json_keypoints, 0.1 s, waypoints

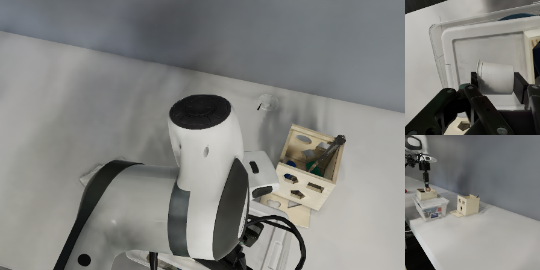R 349 13 237, -5 -17 -98, 24 95 -17, 46. Camera 146 -2 869, 53 16 -83, 28 -96 -1
{"arm": {"points": [354.7, 32.6, 354.7, 340.6, -18.8, 242.2, 356.7, 44.1, 230.8]}}

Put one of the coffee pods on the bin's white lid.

{"arm": {"points": [347.6, 19.8, 309.6, 337.6, -26.0, 198.4, 344.1, -2.4, 191.1]}}
